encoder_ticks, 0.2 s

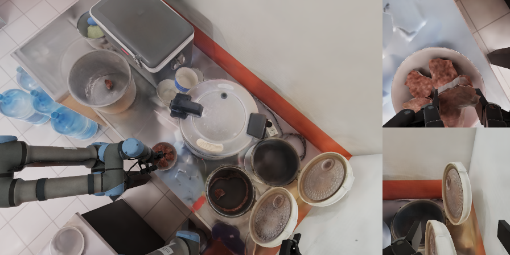R joints 43 -123 107 -122 -52 -31, 466 -377 569, 85 -2 -53, -1 -100 2, 87. L joints 51 -122 148 -124 -98 77, 267 214 114, 2 -20 -98, -89 44 -11, 41. Camera 365 30 1225, 15 15 -98, 71 -70 0
2533,649,3267,655,1457,1695,87,2631,665,3727,635,930,2924,41

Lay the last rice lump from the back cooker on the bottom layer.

2533,649,3267,655,1457,1695,87,2638,739,3782,508,933,2922,41
